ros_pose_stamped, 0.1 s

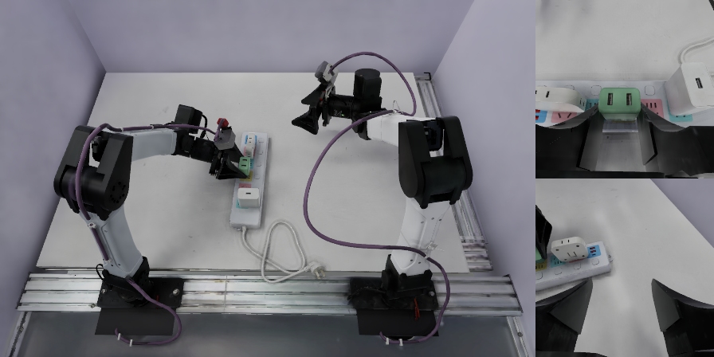R 466 -94 134, 35 91 -19, 93 -36 0, 78. L 320 64 67, -9 -94 -32, -100 9 3, 41. Camera -148 -24 836, 49 2 -87, 1 -100 -2
right_pose: {position: {x: 0.4655, y: -0.0940, z: 0.1343}, orientation: {x: -0.638, y: -0.435, z: -0.524, w: 0.360}}
right_gripper: {position: 0.0782}
left_pose: {position: {x: 0.3196, y: 0.0637, z: 0.0673}, orientation: {x: 0.554, y: -0.594, z: 0.384, w: 0.439}}
left_gripper: {position: 0.0412}

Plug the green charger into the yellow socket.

right_pose: {position: {x: 0.4665, y: -0.0965, z: 0.1349}, orientation: {x: -0.639, y: -0.433, z: -0.526, w: 0.358}}
right_gripper: {position: 0.0793}
left_pose: {position: {x: 0.3168, y: 0.0592, z: 0.0798}, orientation: {x: 0.536, y: -0.593, z: 0.398, w: 0.449}}
left_gripper: {position: 0.0000}
